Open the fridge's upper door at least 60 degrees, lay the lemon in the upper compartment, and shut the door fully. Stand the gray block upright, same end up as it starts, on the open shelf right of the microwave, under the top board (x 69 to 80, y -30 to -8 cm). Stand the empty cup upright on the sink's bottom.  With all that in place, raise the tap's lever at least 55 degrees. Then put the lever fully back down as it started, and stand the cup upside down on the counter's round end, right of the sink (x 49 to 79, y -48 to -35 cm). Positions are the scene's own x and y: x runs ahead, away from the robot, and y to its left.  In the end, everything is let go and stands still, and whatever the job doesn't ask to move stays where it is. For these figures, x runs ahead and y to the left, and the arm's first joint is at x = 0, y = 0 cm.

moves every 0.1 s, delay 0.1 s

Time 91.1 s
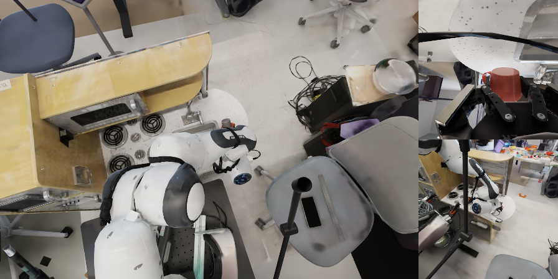C573 R519747344489560579402507481055e469613257

R516499485522488509490
R516506485522487509490
R515512483521485509490e536557502
R514519483520485509490e536569499
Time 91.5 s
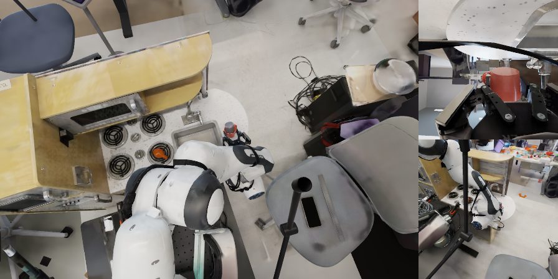C573 R522743339474538589404503471055e479618257

R513526485519484509490
R509533488516485508490
R507535490514486507490
R505532492511488506490
